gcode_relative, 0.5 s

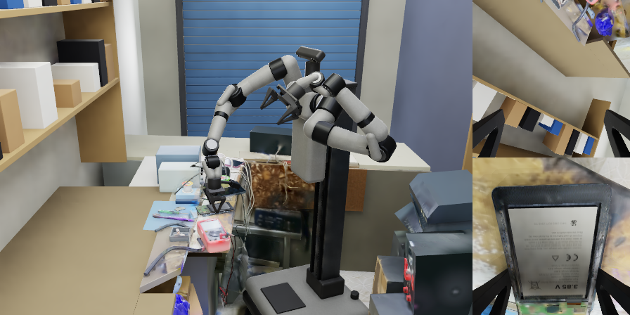R 410 -12 17, 1 0 -100, 3 100 0, 74. L 280 250 469, 78 -2 -63, -31 85 -42, 89. Camera 920 1636 866, -33 -88 -34, -94 35 0

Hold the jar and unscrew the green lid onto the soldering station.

T1 G91 G1 X-0.4 Y-0.4 Z-0.1 A-0.1 B0.4 C0.1 S90.0
